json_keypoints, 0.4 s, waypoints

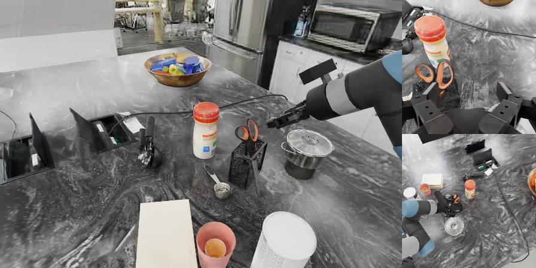R 499 17 190, 68 -25 -69, -30 -95 5, 85. Camera 390 577 504, 43 -69 -58, -83 -55 4
{"arm": {"points": [417.2, 46.8, 272.2, 514.4, 66.9, 186.8, 483.4, -33.1, 192.3]}}

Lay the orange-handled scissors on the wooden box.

{"arm": {"points": [440.9, 108.3, 256.5, 550.1, 124.4, 185.9, 514.0, 25.8, 185.8]}}
